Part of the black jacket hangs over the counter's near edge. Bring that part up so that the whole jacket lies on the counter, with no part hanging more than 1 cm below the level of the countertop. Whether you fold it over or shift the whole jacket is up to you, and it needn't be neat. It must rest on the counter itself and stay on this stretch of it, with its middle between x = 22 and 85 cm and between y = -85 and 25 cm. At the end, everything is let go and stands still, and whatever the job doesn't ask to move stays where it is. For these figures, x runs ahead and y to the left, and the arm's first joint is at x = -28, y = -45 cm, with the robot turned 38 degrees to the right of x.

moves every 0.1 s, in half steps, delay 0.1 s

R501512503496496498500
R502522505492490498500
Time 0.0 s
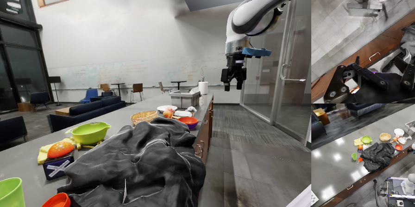C512 R590528396500600499410500457088e642444291

R504556514480476496500
R505586521470462493500
R507620524456450496500
R505640528447442501500
R503652524441438508500
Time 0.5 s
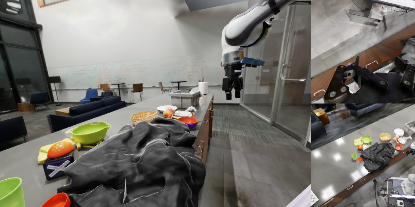C512 R593544396505598482422493438088e636442305

R497656519436440517500
R489654508437442527500
R488650498437446536500
R483642486439450544500
R479636479440454551500
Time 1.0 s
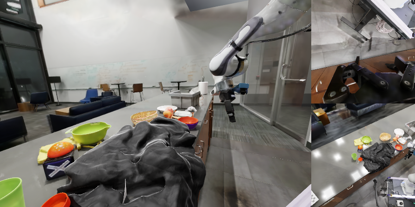C512 R594572395504588452449461424088e624444334

R476628473443460558500
R474622469446464564500
R465612465451470571500
R456604460453476577500
R449592456457482582500
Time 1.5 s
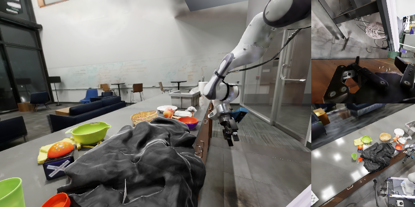C512 R591596386493566425488425435088e615459361

R442584456461488583500
R435574457465494588500
R431566460469498590500
R425554463473504590500
R423546466477510592500
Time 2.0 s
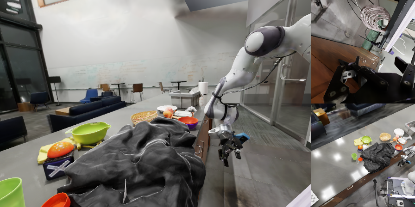C512 R583612373473539412534418454088e617480380

R417534472481516592500
R415526476484522592500
R413516484486526591500
R413508488489530590500
R411500499494536590500
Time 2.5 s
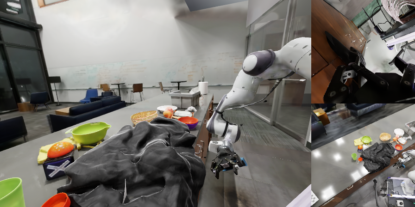C512 R569619364453509412569442457088e625501391

R413494504496540589500
R414488514498544586500
R418482521499548584500
R428480527499546572500e586626493
R441480529500542562500e587618487
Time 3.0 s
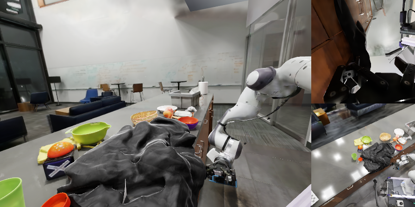C512 R554619362438480424578480441088e635521394

R458482531501534548500
R476488528503526536500
R488496521504516523500e544550486
R495496513504506514500e528530490
R500498509504502509500
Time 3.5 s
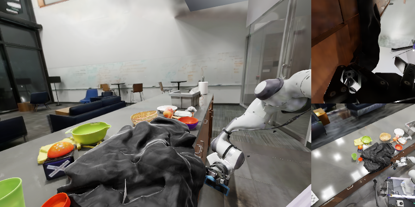C512 R547616365431463437569496427088e646535392

R501500507504500505500
R502500505
R502500505
R502500505
R503502504
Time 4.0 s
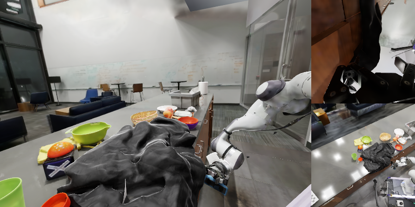C512 R547616365432463437568499427088e647536392

hold
hold
hold
hold
hold
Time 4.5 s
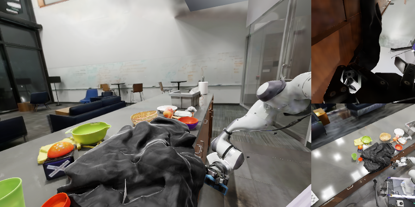C512 R547617366432462437568499427088e648537391

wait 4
R491492495500502500500
R483486493500504500500
R468476483500510500500
R454468475501514498500e539492492
R448464467500518500500e550496489
R445460463498522499500
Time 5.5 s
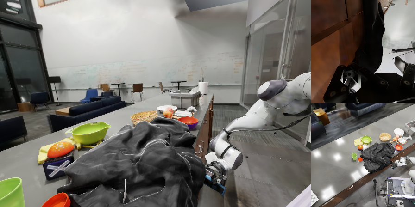C512 R541614363430463439566501425088e650537391

R452468455497522501500
R452476451498522499500e546520482
R449484447498518499500e536528484
R450486445497514501500
R453490440497508501500
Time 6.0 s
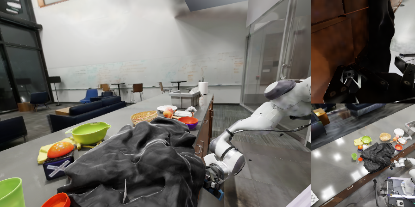C512 R533610356425463445559500420088e655539389

R454494438
R454496438e505540487
R451494441e503544486
R500500500500500500500
R500500500
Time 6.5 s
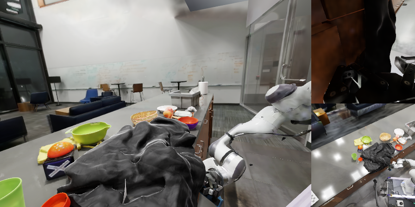C512 R528611348425463445559501419088e656544388

R506500515
R505500512
R503498504
Re481484510
R498498495e480484512
